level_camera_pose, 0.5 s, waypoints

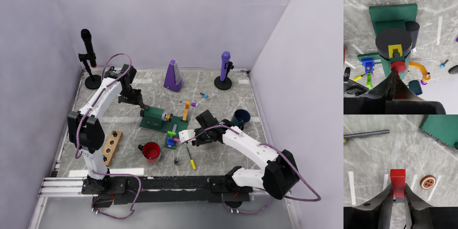R 173 878 376, -33 93 17, -21 -24 95, 19. L -133 798 522, 12 98 13, 24 -15 96, 0. Camera 978, 3 86 51, 100 -3 0
R543720344467593517479476595019 L467700380512598513524485596000

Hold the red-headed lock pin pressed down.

R561731345504600501480500598000 L466701381511599511525486596000
